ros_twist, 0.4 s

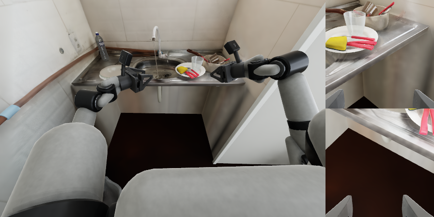R 563 -187 229, 72 45 -53, 53 -85 0, 37. L 543 122 240, 66 -75 -12, -75 -66 1, 50. Base. Camera 64 62 523, 70 -1 -72, -2 -100 -1

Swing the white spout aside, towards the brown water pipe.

right_twist: {linear: {x: 0.000, y: 0.002, z: -0.002}, angular: {x: 0.01, y: 0.00, z: 0.00}}
right_gripper: {position: 0.038}
left_twist: {linear: {x: -0.004, y: -0.014, z: 0.015}, angular: {x: -0.02, y: -0.03, z: -0.06}}
left_gripper: {position: 0.050}
cmd_vel: {linear: {x: 0.000, y: 0.000}, angular: {z: 0.000}}
